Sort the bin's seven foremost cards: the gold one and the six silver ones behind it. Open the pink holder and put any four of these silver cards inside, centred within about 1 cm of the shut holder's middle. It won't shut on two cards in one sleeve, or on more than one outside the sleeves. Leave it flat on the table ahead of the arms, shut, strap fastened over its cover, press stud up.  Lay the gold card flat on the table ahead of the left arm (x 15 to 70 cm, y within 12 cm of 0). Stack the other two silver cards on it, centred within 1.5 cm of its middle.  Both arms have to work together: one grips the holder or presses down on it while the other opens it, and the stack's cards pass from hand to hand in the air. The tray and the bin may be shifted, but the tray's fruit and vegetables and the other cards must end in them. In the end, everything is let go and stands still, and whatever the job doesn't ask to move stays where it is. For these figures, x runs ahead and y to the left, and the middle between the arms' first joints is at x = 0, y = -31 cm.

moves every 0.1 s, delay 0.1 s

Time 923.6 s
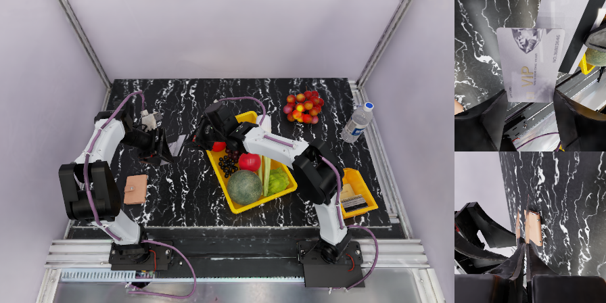C560 R462701377424556534557582493001 L447707364558581514582444488053

L462519529502495516500
L458523538502493520500
L456526542503493523500
L453526545503492524500
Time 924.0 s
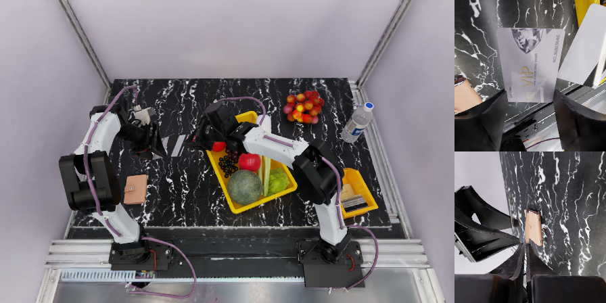C560 R462701377424556534557582493001 L439710371548586516587452491053

L451525546503492525500
L450525547503492526500
L449524546502492526500
L449524545502493526500
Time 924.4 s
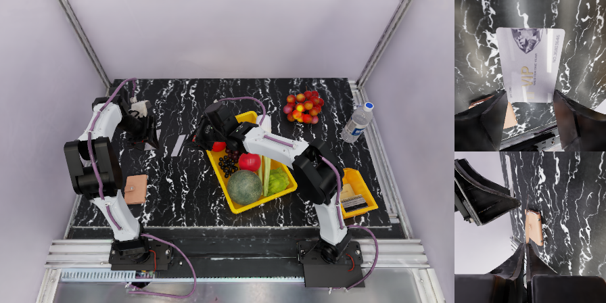C560 R462701377424556534557582493001 L428717384530593520595470495053

L448524545501493526500
L454524537501494524500
L459524530500495521500
L469523519500496516500
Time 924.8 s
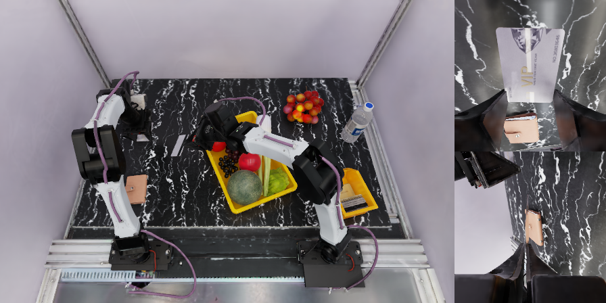C560 R462701377424556534557582492001 L418723397511597521599489498053

L476521514501497512500
L482520510502497508500
L485520507502498507500
L487524504501498506500
